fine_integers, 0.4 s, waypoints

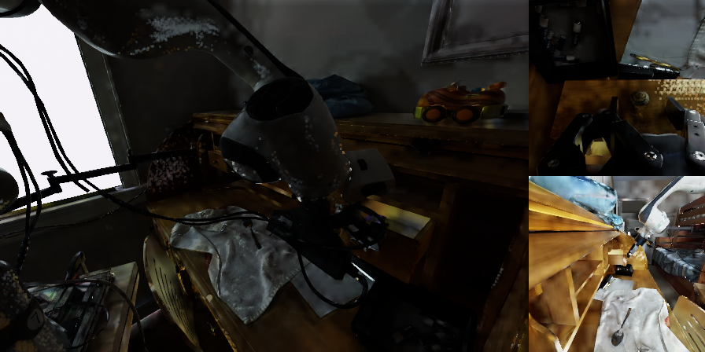R 639 -117 209, 55 18 -81, -30 95 0, 54. Camera 357 -394 490, 32 88 -35, 93 -36 -6
63885,-11668,20892,-3880,24967,1290,5430

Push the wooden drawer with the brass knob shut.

70760,-9628,20814,-3771,23918,1480,5381
